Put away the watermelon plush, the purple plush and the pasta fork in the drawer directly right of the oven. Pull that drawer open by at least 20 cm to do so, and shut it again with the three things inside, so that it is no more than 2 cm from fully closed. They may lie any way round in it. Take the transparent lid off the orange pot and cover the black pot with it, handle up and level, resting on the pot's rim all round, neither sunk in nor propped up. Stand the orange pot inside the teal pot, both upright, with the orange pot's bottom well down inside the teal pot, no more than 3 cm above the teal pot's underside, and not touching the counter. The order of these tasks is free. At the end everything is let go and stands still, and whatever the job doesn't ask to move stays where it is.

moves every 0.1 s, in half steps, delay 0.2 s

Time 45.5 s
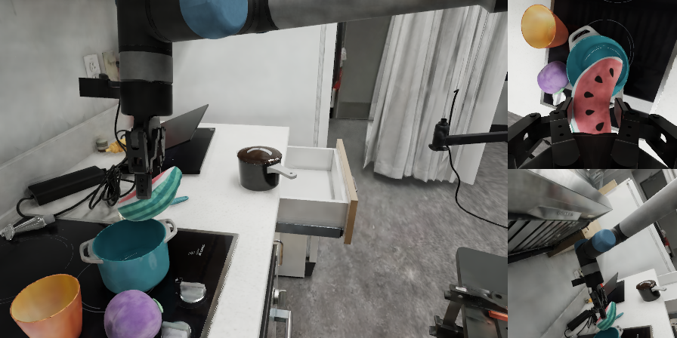C527 R463562365495595469492530595048

R517482511
R509490503
R506494500
R503496497
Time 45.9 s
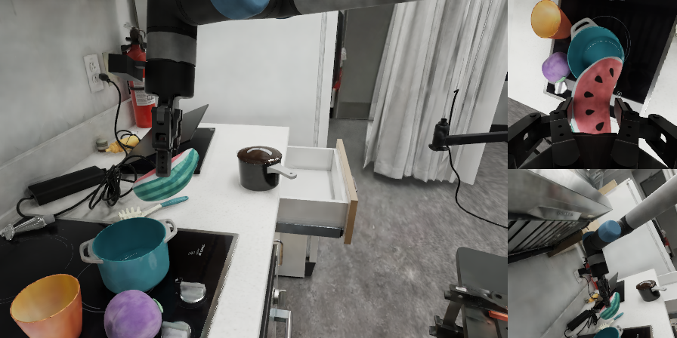C527 R467558368493594467490533594048

hold
hold
hold
hold
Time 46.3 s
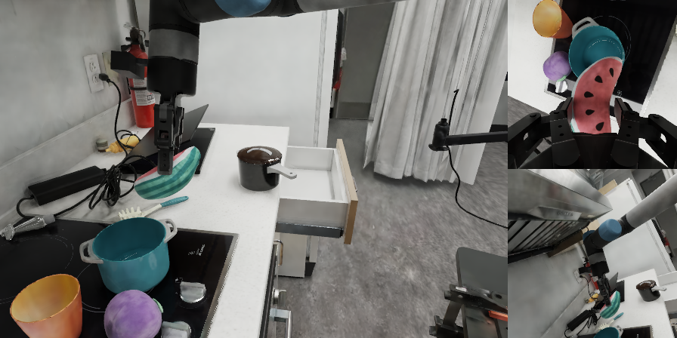C527 R468558367492594466490533594048

hold
R500502508
R510504534499498501490
R525506573499496504490
R545508619499492507490
R569512666499488510490
R594516706500486514490
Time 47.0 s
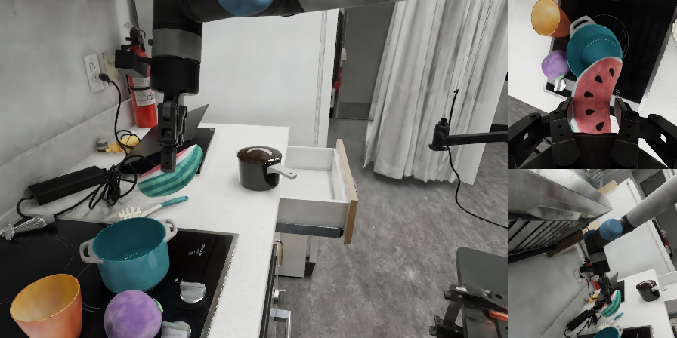C527 R469558372492594466488533594048

R624518739501482517490
R604516693500486514490
R624516707500484514490
R647518717501484517490
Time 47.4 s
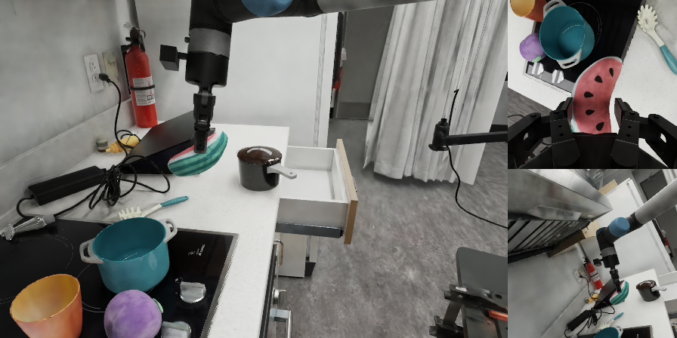C527 R481559396488593466481532593048

R622516674500488514490
R648518690502486516490
R672518697502484518490
R642516658503486514490
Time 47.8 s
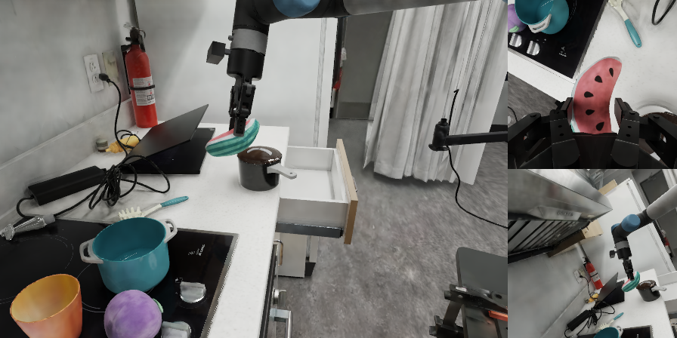C527 R496561419485593465473530592048

R665516666503486517490
R681516664503484517490
R698516666505484518490
R660514631503488514490
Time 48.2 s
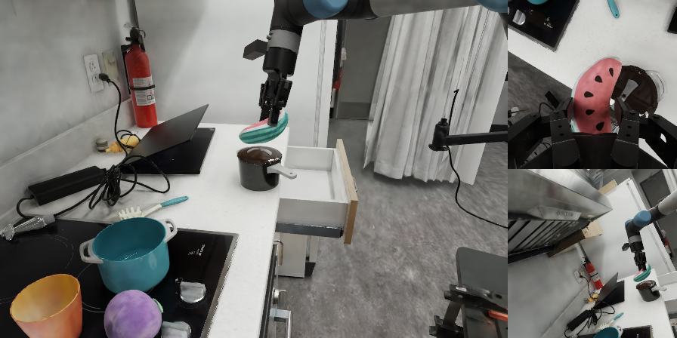C527 R515562439480592466466527590048

R658514618503488514490
R648514603503490514490
R634512588505490513490
R608512569503492511490
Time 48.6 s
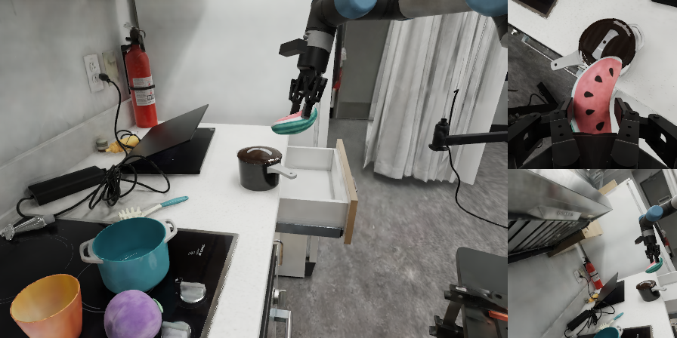C527 R535563455476591466459523589048

R575510546502496507490
R545508528
R525506518
R512506511
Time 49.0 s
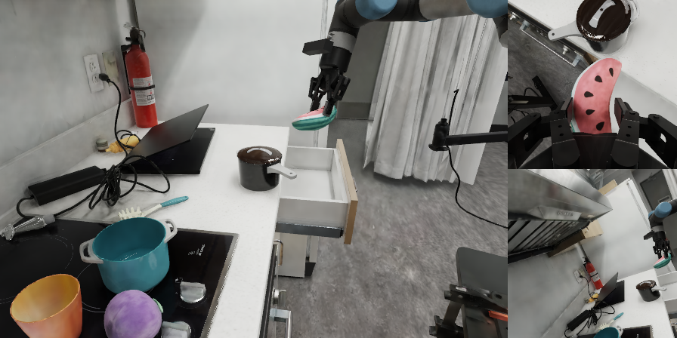C527 R547564463474590467456520588048

R507504507
R503504506
R502504504
R500504503
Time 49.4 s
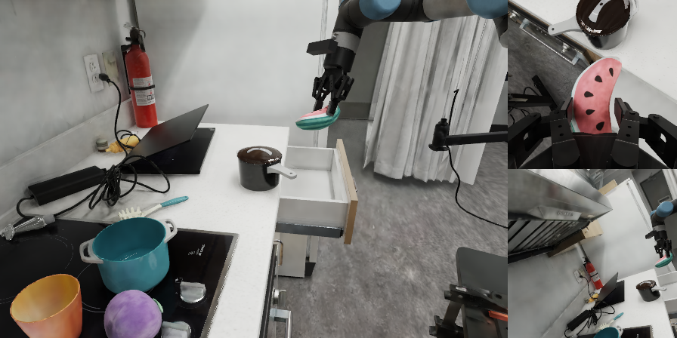C527 R549564464473590466456520588048

hold
hold
hold
hold
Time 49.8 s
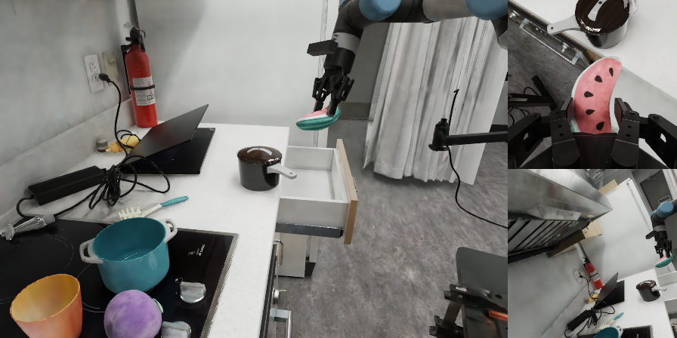C527 R549565464473590466456520588048

hold
R499518504
R495568514
R489642523
R485722527
R484788520500498500490
R486742512
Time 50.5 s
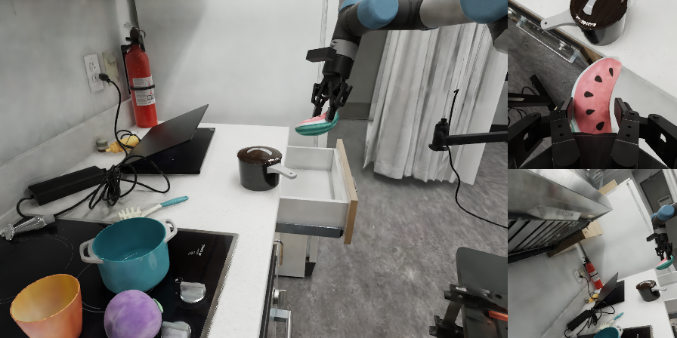C527 R548574466473590467456519588048

R487764496
R491762480
R492706479
R495694470
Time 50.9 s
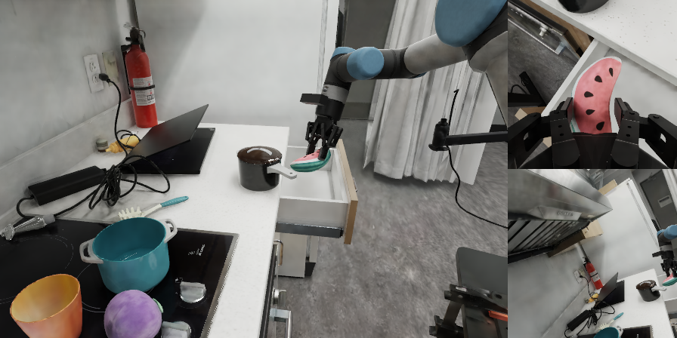C527 R547606468473590467455519587048

R496652472
R496606475
R497568480
R497538486
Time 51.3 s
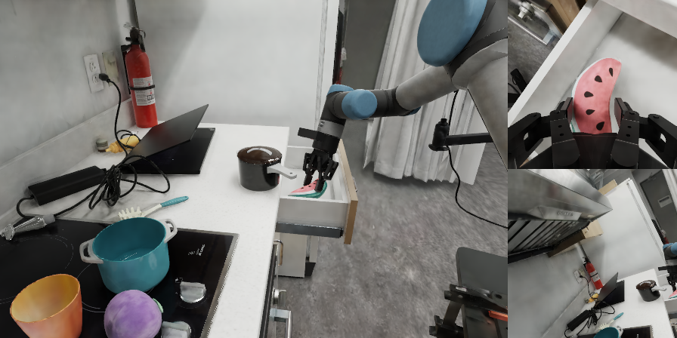C527 R546628466473590467455519587048

R497520492
R497512494
R497506494
R498502496
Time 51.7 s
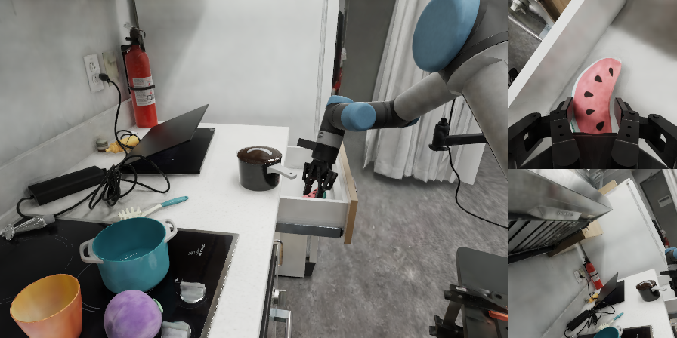C527 R546632465473590467455519587048

hold
hold
hold
R500496503
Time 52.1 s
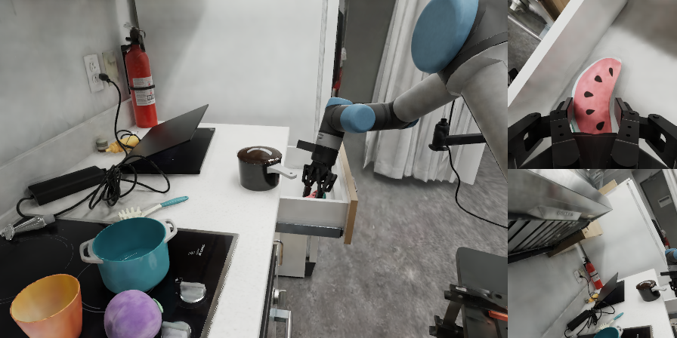C527 R546633464473590466455520587048

R500496503
R500496503
R500496503
R500496503
R500496503
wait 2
R500498503500500500519
R500498500500500500519
R500498500500500500519
R500500500500500500519
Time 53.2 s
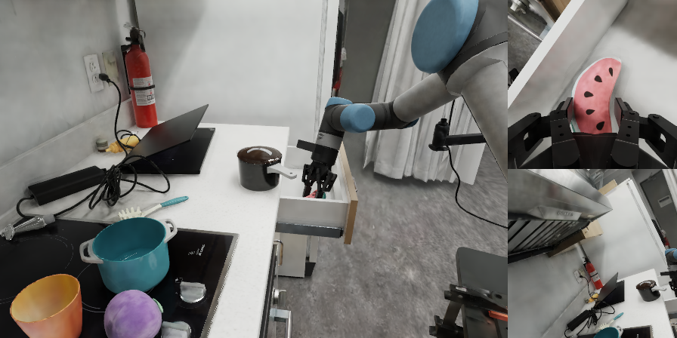C527 R546633464474590466455520587048

R500500500500500500513
hold
hold
hold
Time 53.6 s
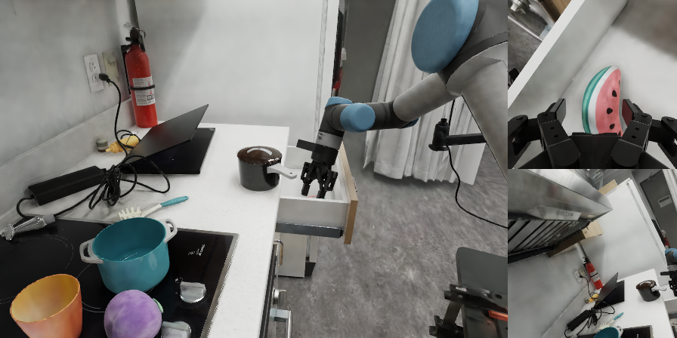C527 R546633464474590466455520587066

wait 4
R500458500
R500414500
R500374500
R500344500
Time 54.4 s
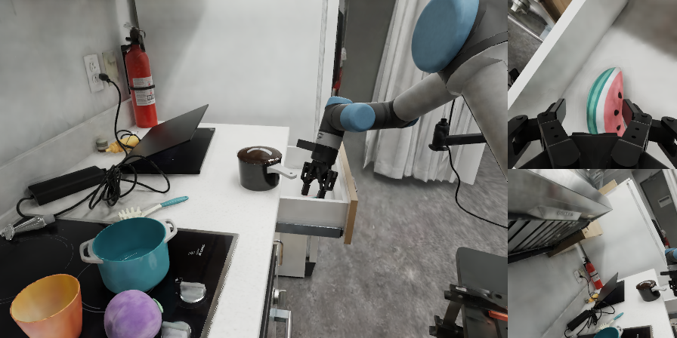C527 R546631464474590466455520587066

R491332497501500499500
R483326495504500498500
R459332486510500493500
R437340479515500487500
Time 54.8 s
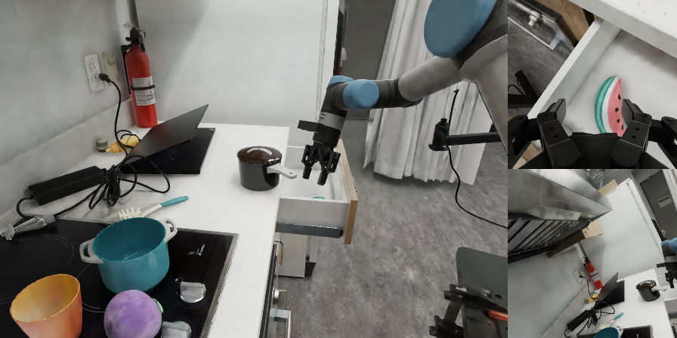C527 R546612464474590466455520587066

R418348473519500482500
R406354469522502479500
R398356468525502479500
R394358467525502479500
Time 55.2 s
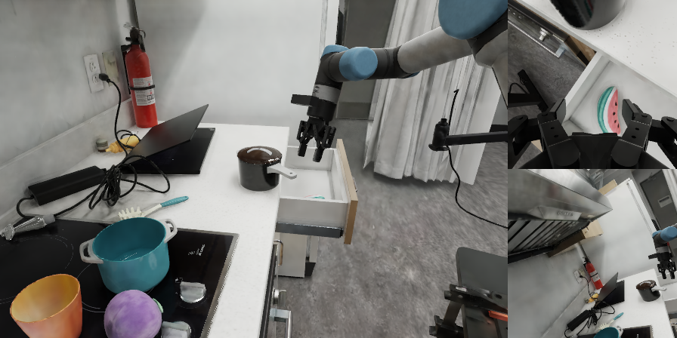C527 R538593462479594472456517588066

R418392473519502485500
R444426481512502490500
R467458488508500494500
R484478493
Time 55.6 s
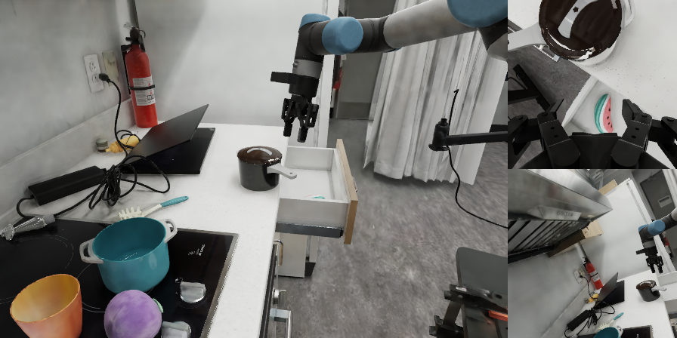C527 R527578459486597481458512590066

R491490497
R496494499
R499496499
R499498499
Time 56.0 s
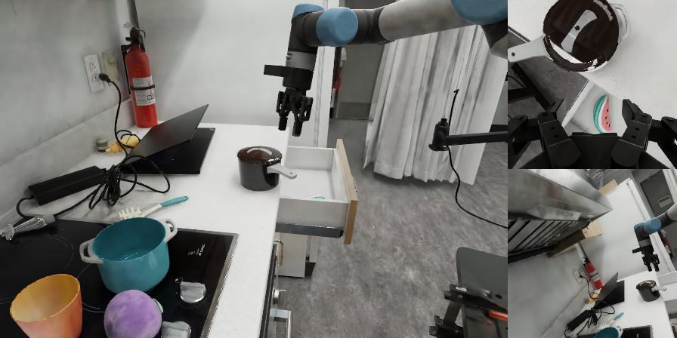C527 R525576458487598482458511590066

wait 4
R490502493
R454504470501500496500
R403504434503500491500
R342506385507500487500
